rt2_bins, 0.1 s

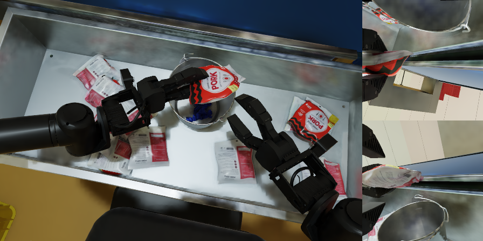R 373 -93 366, 69 67 -26, -35 0 -94, 78. L 441 0 339, 54 -82 -20, 34 0 94, 35. Camera 159 3 991, 24 5 -97, 19 -98 0

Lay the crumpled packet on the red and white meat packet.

0 133 133 126 128 127 128 100 128 128 128 128 128 128 200
